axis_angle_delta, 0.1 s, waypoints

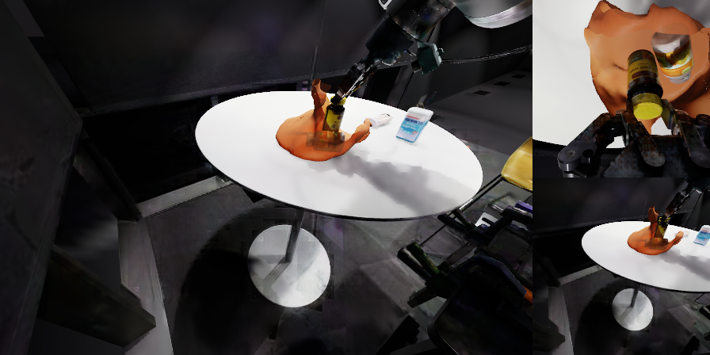R 610 80 129, 45 15 -88, -32 95 0, 40. Camera 288 515 259, 65 -44 -62, -53 -85 4

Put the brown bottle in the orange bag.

position: 1.4 0.5 -1.2; rotation: 0.14 -0.69 -0.71 1.4; gripper: 0.0
